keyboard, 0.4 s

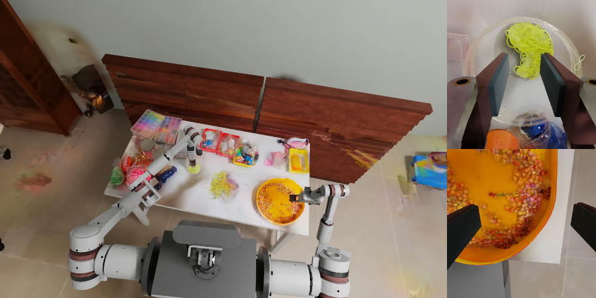R 415 1196 463, 1 97 23, 99 2 -12, 78. L -139 1260 716, 0 100 1, 4 1 -100, 30. Camera 1333, 2 84 54, 100 -3 0

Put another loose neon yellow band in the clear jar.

L> a6 r87 s20 e23
